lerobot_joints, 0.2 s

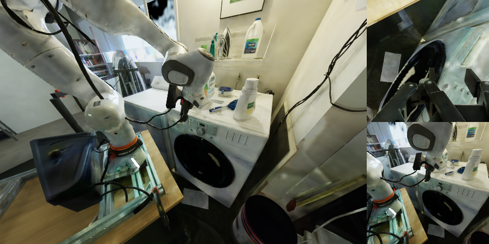R joints -6 -26 -16 -157 19 117 -1, 313 -28 131, -9 45 -89, 52 78 34, 47. Camera 78 -484 446, 39 73 -56, 86 -51 -6
{"j1.pos": -5.9, "j2.pos": -25.6, "j3.pos": -15.8, "j4.pos": -157.1, "j5.pos": 18.7, "j6.pos": 117.4, "j7.pos": -1.1, "grip.pos": 54}

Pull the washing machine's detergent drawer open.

{"j1.pos": -2.2, "j2.pos": -17.7, "j3.pos": -22.6, "j4.pos": -162.1, "j5.pos": 39.4, "j6.pos": 122.6, "j7.pos": -6.7, "grip.pos": 34}
